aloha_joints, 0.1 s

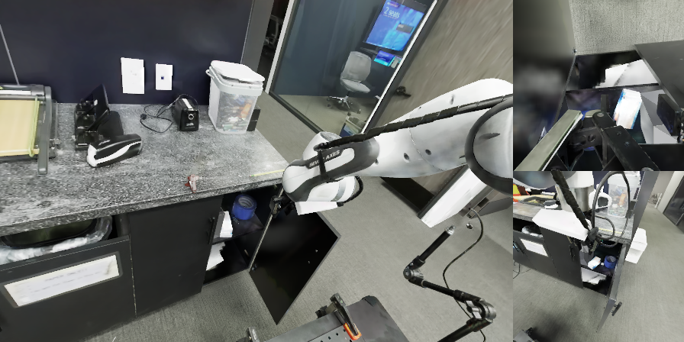R joints -14 39 6 -109 -3 156 -11, 661 -82 -30, 15 3 -99, -7 100 2, 51. Camera 185 362 566, 69 -43 -58, -36 -90 24
[-0.240, 0.682, 0.107, -1.894, -0.049, 2.727, -0.189, 0.57]

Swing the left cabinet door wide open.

[-0.088, 0.761, 0.076, -1.930, -0.076, 2.995, -0.077, 0.55]
